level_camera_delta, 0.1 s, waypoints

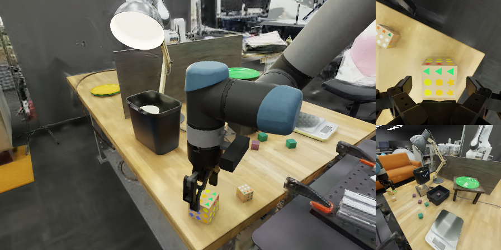R 32 404 391, 1 100 -1, -52 0 -85, 85. Camera 466, -1 48 87, 100 2 0

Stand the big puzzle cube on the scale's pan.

R498522500501500501498
